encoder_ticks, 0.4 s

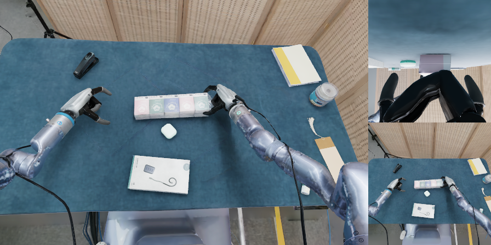R joints 48 -102 38 -52 -33 20 -23, 550 -112 49, -3 83 -55, 100 4 0, 66, tips -30 90 120, -42 147 132, -40 74 83, -54 73 72, -70 70 65. L joints -45 -95 -9 -46 76 38 -50, 513 232 54, 8 -90 -44, 100 9 1, 101, tips 24 71 132, 33 163 131, 38 77 89, 45 79 65, 59 73 55. Camera 150 17 748, 42 -7 -91, 1 -100 8
2600,883,2483,1457,1672,2274,1784,66,-30,90,120,-42,147,132,-40,74,83,-54,73,72,-70,70,65,1537,963,1951,1519,2917,2477,1480,101,24,71,132,33,163,131,38,77,89,45,79,65,59,73,55

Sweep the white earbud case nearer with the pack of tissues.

2651,820,2473,1508,1690,2304,1776,20,-30,90,120,-42,147,132,-40,74,83,-54,73,72,-70,70,65,1483,859,1950,1654,2938,2447,1421,101,24,71,132,33,163,131,38,77,89,45,79,65,59,73,55
